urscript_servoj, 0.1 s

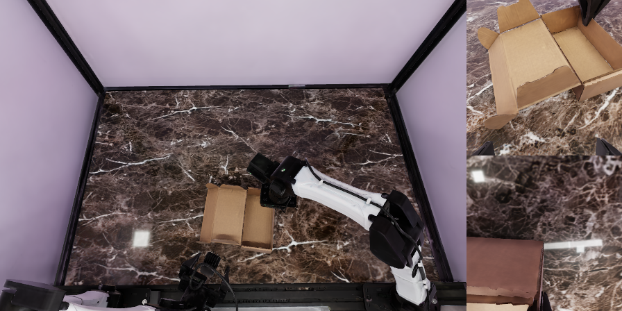R joints 54 129 103 -64 0 58, 274 -69 40, -1 0 -100, -14 -99 1, 2. L joints -99 84 36 -20 -54 -60, 93 120 92, 76 -34 -55, -44 -90 -5, 78. Camera 40 58 908, 42 0 -91, -1 -100 -1
servoj([0.9450, 2.2462, 1.7898, -1.1238, 0.0011, 1.0070]) # right
rq_move(250) # right
servoj([-1.7312, 1.4692, 0.6208, -0.3541, -0.9422, -1.0502]) # left
rq_move(39) # left

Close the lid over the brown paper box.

rq_move(255) # right
servoj([-1.7688, 1.6099, 0.6413, -0.3715, -1.1162, -1.2875]) # left
rq_move(157) # left
